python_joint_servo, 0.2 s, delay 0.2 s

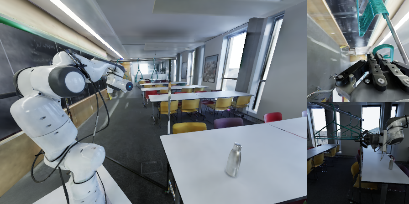R joints 34 -17 -3 -123 106 126 -19, 454 -440 653, 99 -12 5, -6 -8 99, 8. Camera -514 35 732, 65 -70 -28, -74 -67 -3
arm.servo_j([0.600, -0.291, -0.053, -2.148, 1.855, 2.192, -0.325])
arm.gripper.move(0.008)

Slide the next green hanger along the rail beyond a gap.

arm.servo_j([0.598, -0.254, -0.068, -2.138, 1.881, 2.148, -0.390])
arm.gripper.move(0.003)
